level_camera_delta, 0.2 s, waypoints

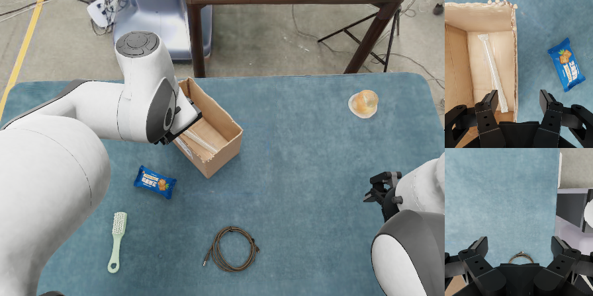R 284 565 98, 0 100 -2, 1 -2 -100, 85. L -116 703 354, 4 100 2, -75 5 -66, 56. Camera 864, 1 91 40, 100 -1 0

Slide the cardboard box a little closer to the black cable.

L500514501502501500460
